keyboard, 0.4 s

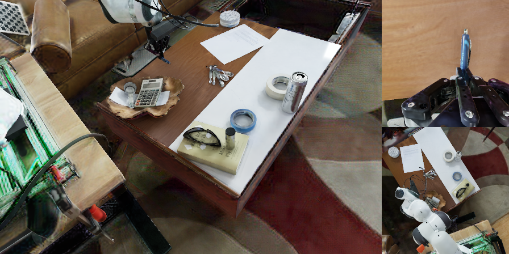R -206 667 933, 1 100 0, -74 0 -68, 8. Camera 725, -8 79 61, 99 10 0

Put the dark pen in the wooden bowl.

> d17 r20 s94 e22 x8
